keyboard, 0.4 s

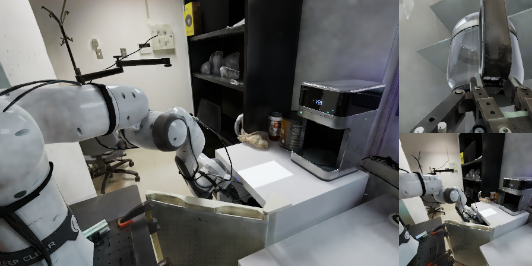R 160 747 757, 62 78 -8, 9 3 100, 30. Camera 528, -3 41 91, 100 7 0

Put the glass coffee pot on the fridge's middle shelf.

> x30
